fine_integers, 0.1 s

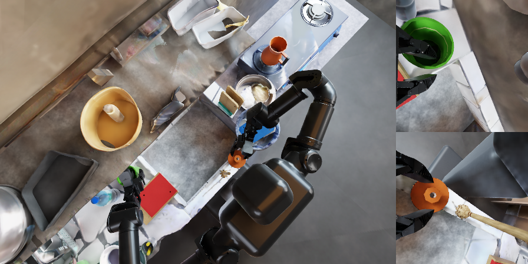R 154 -139 192, -28 49 -83, 86 51 1, 60. L 485 319 262, 50 -28 -82, -49 -87 0, 36. Camera 245 97 1472, 13 -13 -98, -71 -70 0
15383,-13850,19235,-12835,-22619,-4048,6021,48504,31851,26183,27700,-7245,8659,3557

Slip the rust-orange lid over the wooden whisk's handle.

14654,-13181,16933,-12798,-22592,-3941,6028,48522,31853,26203,27699,-7249,8673,3569
